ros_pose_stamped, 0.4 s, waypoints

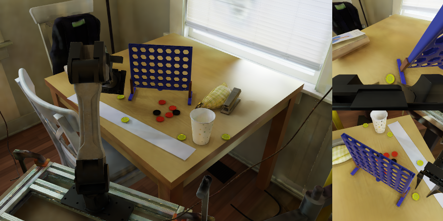R 520 231 40, 80 15 -58, 19 -98 0, 53. Camera -405 -364 726, 75 30 -59, 37 -93 0
pose: {position: {x: 0.5199, y: 0.2309, z: 0.0402}, orientation: {x: -0.884, y: -0.085, z: -0.458, w: 0.043}}
gripper: {position: 0.0527}

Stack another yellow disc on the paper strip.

pose: {position: {x: 0.5416, y: 0.2251, z: 0.0208}, orientation: {x: -0.887, y: -0.084, z: -0.453, w: 0.038}}
gripper: {position: 0.0525}
